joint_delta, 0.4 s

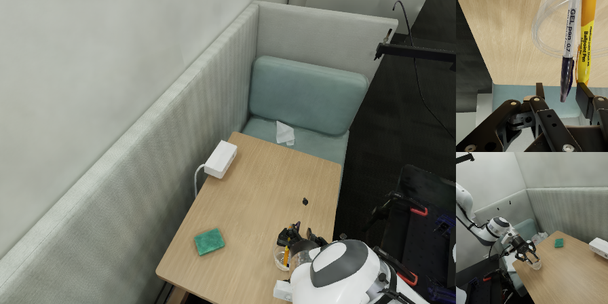R joints 85 54 -39 -135 -25 148 146, 376 105 117, 25 -75 -61, 95 32 0, 40. Camera 410 490 796, 33 -57 -75, -83 -55 5

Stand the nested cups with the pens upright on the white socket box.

R499496500498499500495501
